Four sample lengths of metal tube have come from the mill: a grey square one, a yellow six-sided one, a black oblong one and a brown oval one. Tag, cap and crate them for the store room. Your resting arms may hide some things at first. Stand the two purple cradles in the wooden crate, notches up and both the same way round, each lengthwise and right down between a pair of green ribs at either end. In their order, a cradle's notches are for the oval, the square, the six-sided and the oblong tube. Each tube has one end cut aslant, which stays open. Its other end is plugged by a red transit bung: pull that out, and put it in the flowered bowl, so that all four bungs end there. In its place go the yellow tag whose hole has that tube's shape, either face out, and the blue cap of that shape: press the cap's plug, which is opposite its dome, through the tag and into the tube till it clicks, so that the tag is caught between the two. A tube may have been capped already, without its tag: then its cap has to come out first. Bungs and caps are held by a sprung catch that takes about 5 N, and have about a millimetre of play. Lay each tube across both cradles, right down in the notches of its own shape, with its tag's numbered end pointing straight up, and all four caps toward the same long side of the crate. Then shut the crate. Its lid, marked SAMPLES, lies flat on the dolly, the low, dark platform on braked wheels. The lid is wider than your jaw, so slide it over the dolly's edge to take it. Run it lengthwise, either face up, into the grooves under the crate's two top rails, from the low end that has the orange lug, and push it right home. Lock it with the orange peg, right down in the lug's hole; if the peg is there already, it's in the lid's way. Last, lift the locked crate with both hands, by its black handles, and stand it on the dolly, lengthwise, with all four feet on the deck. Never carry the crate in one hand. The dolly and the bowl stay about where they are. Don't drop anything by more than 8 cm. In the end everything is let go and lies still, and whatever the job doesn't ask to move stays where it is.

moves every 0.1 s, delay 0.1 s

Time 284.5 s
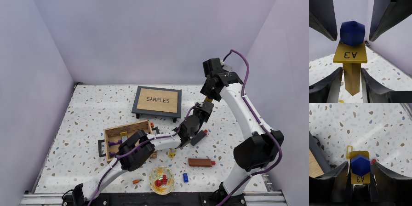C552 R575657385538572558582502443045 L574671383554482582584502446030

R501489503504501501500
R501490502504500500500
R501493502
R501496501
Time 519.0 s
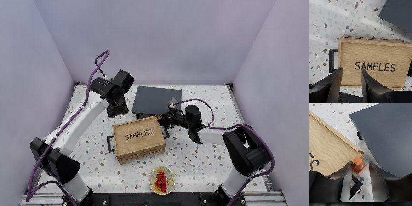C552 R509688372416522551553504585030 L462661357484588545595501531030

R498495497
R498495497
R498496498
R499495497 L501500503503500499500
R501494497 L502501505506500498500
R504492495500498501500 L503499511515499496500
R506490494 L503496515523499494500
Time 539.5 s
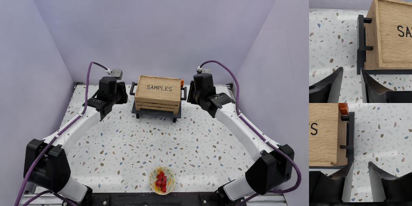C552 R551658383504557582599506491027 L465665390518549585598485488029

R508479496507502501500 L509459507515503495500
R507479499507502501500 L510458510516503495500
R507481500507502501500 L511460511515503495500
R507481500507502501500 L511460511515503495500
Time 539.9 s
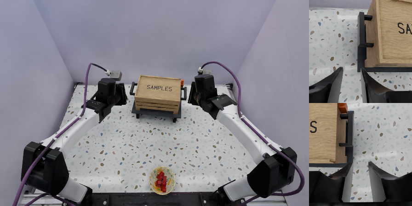C552 R552658382504557582599507491027 L464665389518549585598485487029

R507481500507502501500 L511460511515503495500
R506482500506502501500 L511460511515503495500
R506486501505502500500 L510461510515503495500
R505494502502502499500 L510465510513502495500
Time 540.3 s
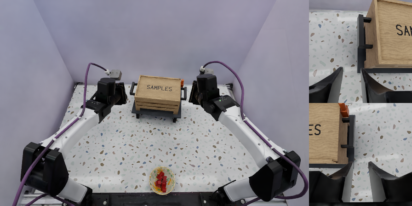C552 R552654382503553585599509491027 L464663389519546587598485487029

R504500502 L509472509511502496500
R503502501 L507481507507502497500
R502502501 L504488506505501498500
R501502501 L502492504503501499500
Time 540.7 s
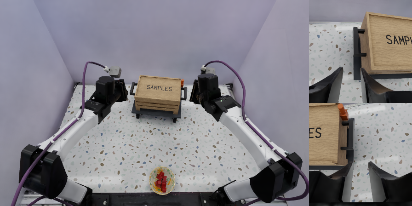C552 R553652382504551586599508490027 L466656391521538590597484484029

R500502501 L501496503
R499502501
R499502501
R499502501 L499503500
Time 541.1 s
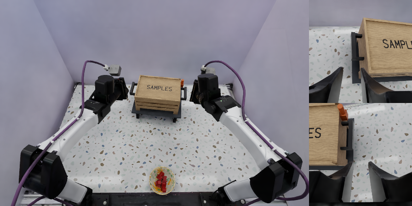C552 R553652382505551586599508490027 L467654392522535591597483483029

R500502501 L499504500
L499504500
L499504500
L499504500
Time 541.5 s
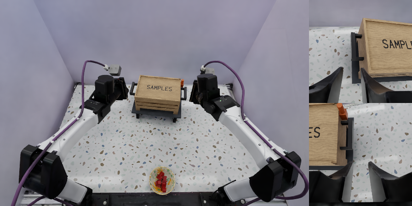C552 R553653382505552585599508490027 L467654392522535591597483482029

L499504500
L499504500
L499504500
L499504500
L499504500
L499504500
L499503500
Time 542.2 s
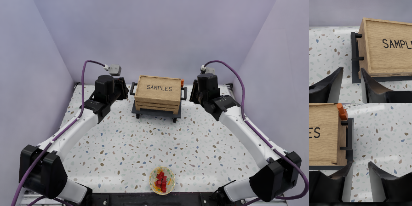C552 R553653382505552585599508490027 L467654392522535591597483483029

L499502500
L500502500
hold
hold
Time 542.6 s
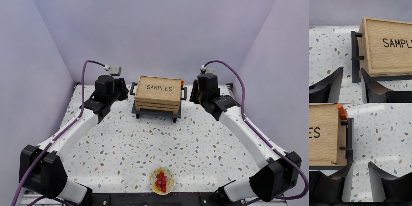C552 R553653382505552585599507490027 L467654392522536591597483483029

hold
hold
hold
hold
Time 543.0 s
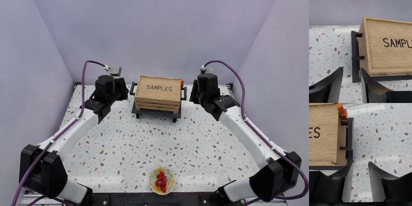C552 R553653382505552585599507490027 L467655392522536591597483483029

hold
hold
hold
hold
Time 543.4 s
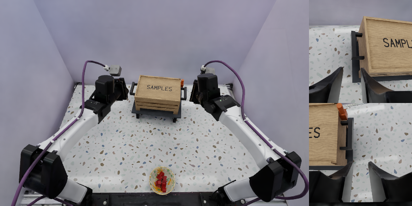C552 R553653382505552585599507490027 L467655392522536591597483483029

hold
hold
hold
hold
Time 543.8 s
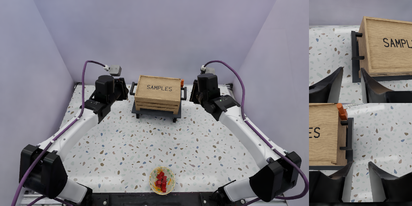C552 R553653382505552585599507490027 L467655392522536591597483483029

done
